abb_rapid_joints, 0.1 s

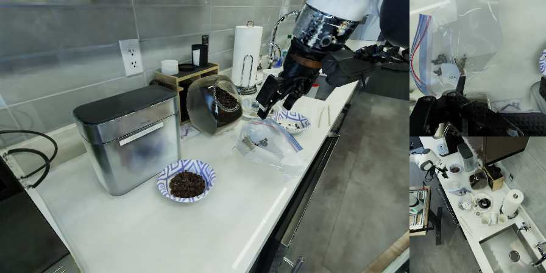R joints 24 -28 8 -155 -6 143 28, 384 218 199, 29 5 -95, -12 99 2, 88. Camera 78 559 412, 74 -38 -55, -45 -89 0
MoveAbsJ [24.3,-28.5,7.8,-154.7,-5.5,143.1,28.3], vmax, fine, tool0;
g_MoveTo 88.1;

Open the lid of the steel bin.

MoveAbsJ [28.7,-22.0,7.0,-149.9,-17.9,144.7,42.3], vmax, fine, tool0;
